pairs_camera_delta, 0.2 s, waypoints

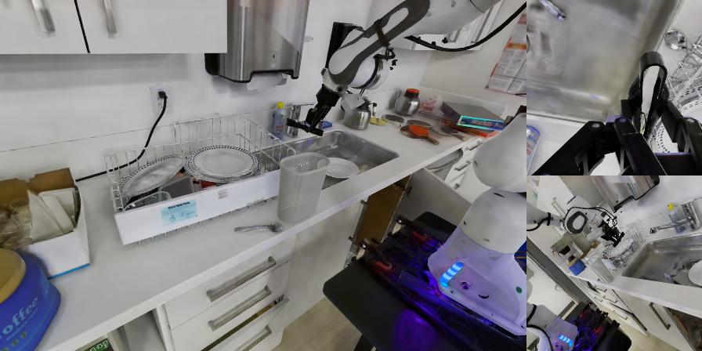R 176 -179 960, -34 69 64, -61 35 -71, 32. Camera 564, 7 -85 -52

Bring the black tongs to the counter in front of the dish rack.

position x=+6 y=-12 z=-42 rotation rx=+1.2 ry=-2.7 rz=-3.5 grip=-32
